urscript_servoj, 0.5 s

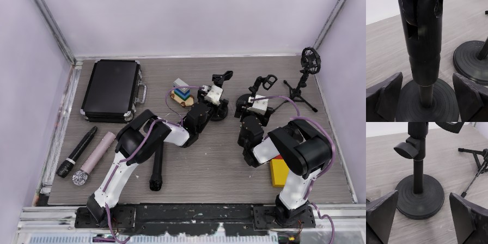R joints 26 104 25 75 45 1, 394 -239 109, 95 -31 -5, -31 -95 2, 70. L joints -47 134 72 58 -15 0, 449 -108 85, 85 -52 -6, -52 -85 -1, 70. Camera -159 12 964, 49 2 -87, 0 -100 -3
servoj([0.4583, 1.8136, 0.4373, 1.3139, 0.7903, 0.0260]) # right
rq_move(47) # right
servoj([-0.8220, 2.3361, 1.2633, 1.0187, -0.2642, 0.0041]) # left
rq_move(49) # left

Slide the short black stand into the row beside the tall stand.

servoj([0.4619, 1.7931, 0.4094, 1.2923, 0.7913, 0.0435]) # right
rq_move(46) # right
servoj([-0.8502, 2.2334, 1.0494, 1.1113, -0.2955, -0.0053]) # left
rq_move(48) # left
